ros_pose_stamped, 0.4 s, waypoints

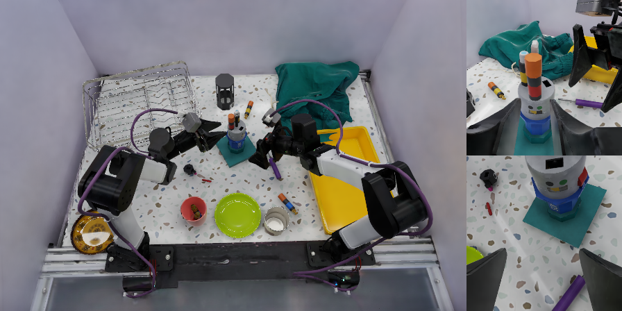R 318 -66 111, 44 78 -45, 80 -57 -19, 86. L 359 53 178, 47 -88 12, -88 -47 -1, 31. Camera -178 23 961, 49 -1 -87, -3 -100 0
right_pose: {position: {x: 0.3180, y: -0.0659, z: 0.1109}, orientation: {x: -0.778, y: -0.348, z: -0.421, w: 0.310}}
right_gripper: {position: 0.0855}
left_pose: {position: {x: 0.3592, y: 0.0528, z: 0.1776}, orientation: {x: 0.569, y: -0.344, z: 0.642, w: 0.382}}
left_gripper: {position: 0.0313}

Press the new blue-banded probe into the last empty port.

right_pose: {position: {x: 0.2794, y: -0.0968, z: 0.1010}, orientation: {x: -0.874, y: -0.311, z: -0.278, w: 0.249}}
right_gripper: {position: 0.0353}
left_pose: {position: {x: 0.3556, y: 0.0567, z: 0.1808}, orientation: {x: 0.564, y: -0.342, z: 0.648, w: 0.382}}
left_gripper: {position: 0.0319}
